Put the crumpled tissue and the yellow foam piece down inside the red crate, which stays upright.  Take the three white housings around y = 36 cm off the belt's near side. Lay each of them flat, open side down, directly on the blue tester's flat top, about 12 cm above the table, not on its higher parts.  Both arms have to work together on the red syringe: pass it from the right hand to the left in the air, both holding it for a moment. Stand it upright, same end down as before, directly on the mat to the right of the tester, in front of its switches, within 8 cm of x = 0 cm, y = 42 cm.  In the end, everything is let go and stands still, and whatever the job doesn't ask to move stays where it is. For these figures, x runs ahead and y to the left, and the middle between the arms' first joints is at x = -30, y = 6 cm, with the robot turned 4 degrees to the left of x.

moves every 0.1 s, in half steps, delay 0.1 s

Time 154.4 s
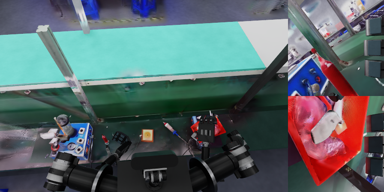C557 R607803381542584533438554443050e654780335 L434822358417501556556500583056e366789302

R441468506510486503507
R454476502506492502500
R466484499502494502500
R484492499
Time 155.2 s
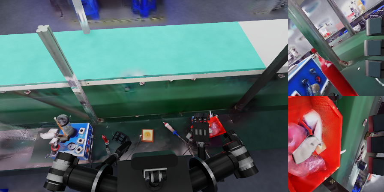C557 R595796382536583543442556441056e649781337 L434822358417501556556500583056e366789302

hold
hold
hold
hold
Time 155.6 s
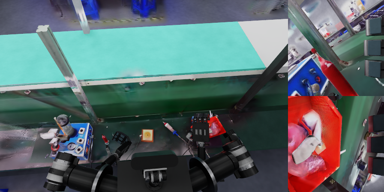C557 R595796382536583543442556441056e649781337 L434822358417501556556500583056e366789302

hold
hold
hold
hold
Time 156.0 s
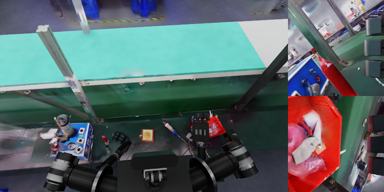C557 R595796382536583543442556441056e649781337 L434822358417501556556500583056e366789302

hold
hold
hold
hold
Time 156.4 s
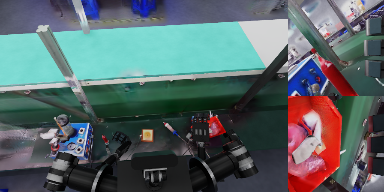C557 R595796382536583543442556441056e649781337 L434822358417501556556500583056e366789302

done
